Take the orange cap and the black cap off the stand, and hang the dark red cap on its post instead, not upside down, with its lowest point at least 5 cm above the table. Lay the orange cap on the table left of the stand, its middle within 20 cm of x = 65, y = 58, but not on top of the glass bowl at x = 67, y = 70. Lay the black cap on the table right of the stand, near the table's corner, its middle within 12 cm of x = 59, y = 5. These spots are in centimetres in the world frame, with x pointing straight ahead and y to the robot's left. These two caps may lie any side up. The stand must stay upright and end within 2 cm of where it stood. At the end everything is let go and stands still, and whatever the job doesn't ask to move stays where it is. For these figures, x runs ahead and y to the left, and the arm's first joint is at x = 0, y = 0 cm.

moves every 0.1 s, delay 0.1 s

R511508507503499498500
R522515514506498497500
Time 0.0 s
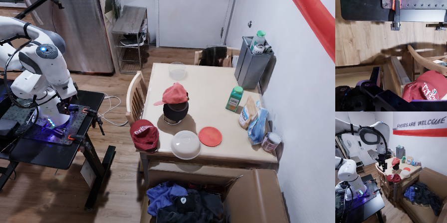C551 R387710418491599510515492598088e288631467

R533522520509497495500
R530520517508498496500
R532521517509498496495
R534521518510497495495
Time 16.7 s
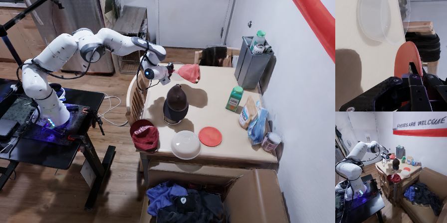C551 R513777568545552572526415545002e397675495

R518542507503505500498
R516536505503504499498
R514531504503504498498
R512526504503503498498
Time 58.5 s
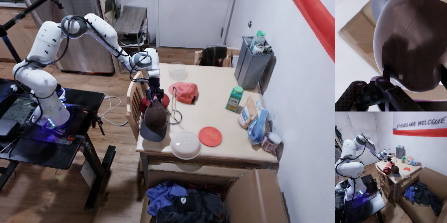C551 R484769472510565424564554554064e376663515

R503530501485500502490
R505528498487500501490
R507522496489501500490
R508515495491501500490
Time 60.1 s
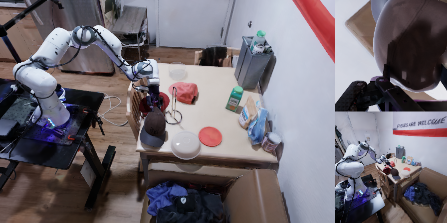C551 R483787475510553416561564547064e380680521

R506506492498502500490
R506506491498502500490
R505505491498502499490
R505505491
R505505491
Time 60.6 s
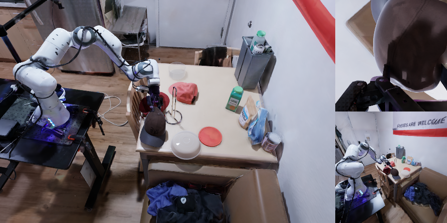C551 R483788475510553415561564547064e380681521

R505505491
R505505491
R505504491
R505504491
R505504491498502500524
R505504491498502500524
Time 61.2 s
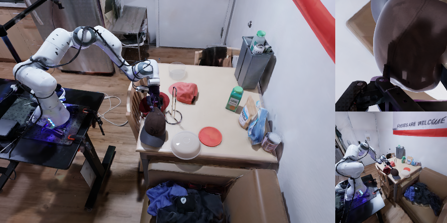C551 R483788475510552415561564547064e380682521

R505504491498502500524
R504503493499501500517
R503500498499501500508
R501498502
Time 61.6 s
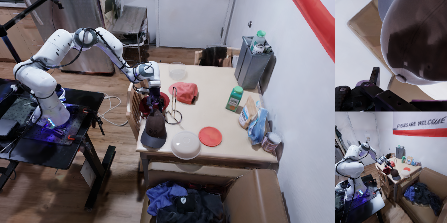C551 R484789472509551415562564545088e381683520

R500497504
R498496503
R497497502
R497498501
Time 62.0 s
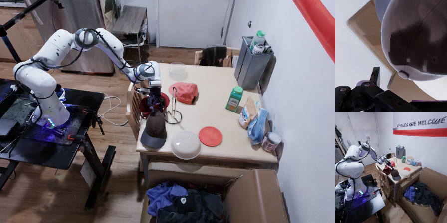C551 R485789472509551415562564545088e382684520

R497498500
R498498500
R498498500
R499498499
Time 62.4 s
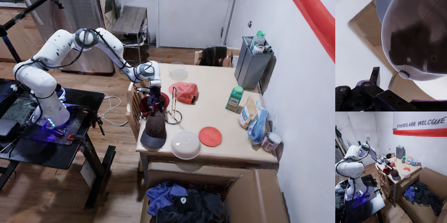C551 R484789473509551415562564545088e382684520

R499498499
R499499498
R499499498
hold
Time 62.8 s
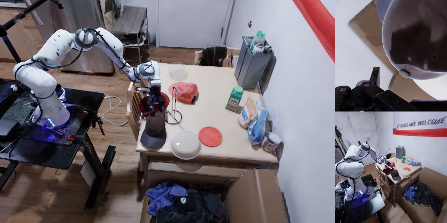C551 R484789473509551414562564545088e382684521

hold
hold
hold
hold
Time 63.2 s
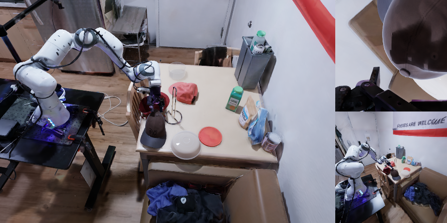C551 R484789473509551414562565545088e381684521

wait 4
R499485515
R498469528502500500500
R496468538507500500500
R494472542512501501500
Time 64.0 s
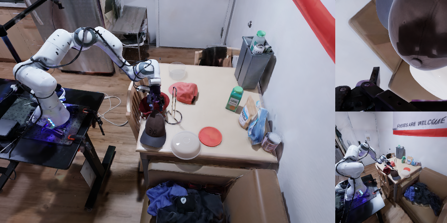C551 R484786476510551415562564545088e380682521

R493485538518501502500
R491497532522502503500
R491506530525502503500
R493510531528501503500
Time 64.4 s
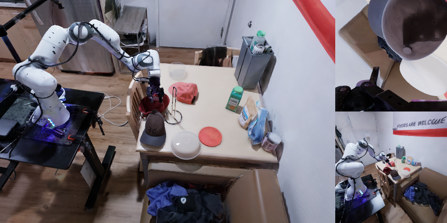C551 R483780487508563423562557554088e377673520

R495511532529500502500
R495509533529500502500
R495508534529500502500
R494507535529500502500
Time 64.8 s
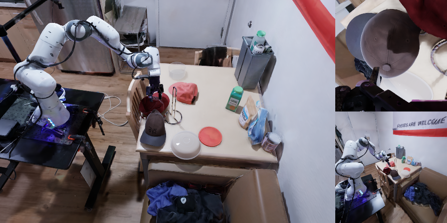C551 R482784497506583445561541568088e379664513

R495507536528500502500
R495506536528500502500
R495505536528500502500
R495505535528501501500
